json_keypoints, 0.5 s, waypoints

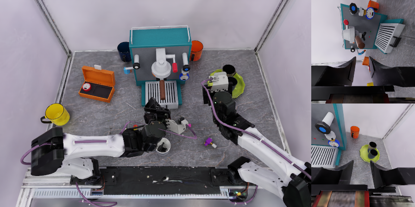R 321 -220 216, 97 -7 -22, -2 -97 22, 57. L 244 36 228, 94 -27 -19, -23 -14 -96, 42. Camera -162 11 952, 49 3 -87, 1 -100 -2
{"right": {"points": [203.8, -211.7, 242.1, 321.4, -182.5, 207.6, 319.9, -257.3, 224.7]}, "left": {"points": [130.6, 68.6, 250.2, 236.8, 31.7, 198.1, 250.9, 40.1, 257.4]}}

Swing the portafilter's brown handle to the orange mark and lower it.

{"right": {"points": [168.9, -272.4, 298.6, 277.3, -266.6, 234.5, 270.0, -338.4, 262.2]}, "left": {"points": [122.9, 32.4, 249.6, 238.4, 14.9, 208.8, 244.7, 21.2, 268.5]}}
